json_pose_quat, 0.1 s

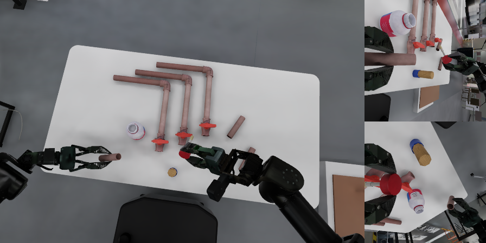R 414 -43 140, 12 79 -59, 57 43 69, 42. L 359 239 113, 16 -89 -42, -98 -18 0, 25. Camera 358 -42 964, 20 3 -98, 14 -99 0
{"right": {"position": [0.414, -0.043, 0.140], "rotation": [0.084, -0.297, -0.842, -0.442], "gripper": 0.042}, "left": {"position": [0.359, 0.239, 0.113], "rotation": [0.345, 0.647, -0.541, 0.412], "gripper": 0.025}}

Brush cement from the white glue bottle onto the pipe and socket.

{"right": {"position": [0.419, -0.013, 0.156], "rotation": [0.117, -0.349, -0.802, -0.470], "gripper": 0.000}, "left": {"position": [0.359, 0.238, 0.113], "gripper": 0.000}}
